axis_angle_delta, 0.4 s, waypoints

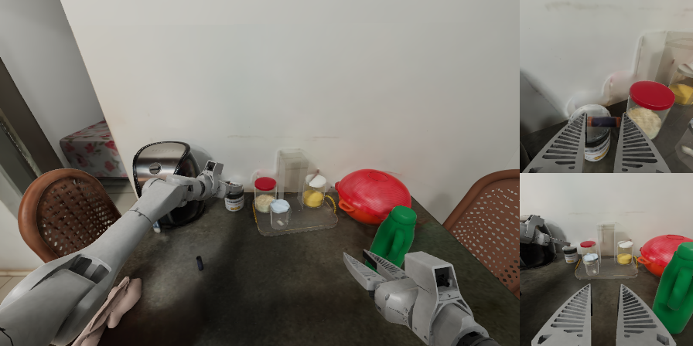R 223 -213 223, 91 18 -38, 18 -98 -4, 46. L 651 139 157, 79 -38 -48, -45 -89 -3, 56. Base. Camera -117 26 662, 87 0 -50, 0 -100 -1

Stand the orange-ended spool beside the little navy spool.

right position: 3.7 11.3 -2.5; rotation: 0.12 0.00 0.99 25.9; gripper: 4.0
left position: -7.7 0.0 0.4; rotation: 0.47 -0.72 -0.51 23.7; gripper: 4.9
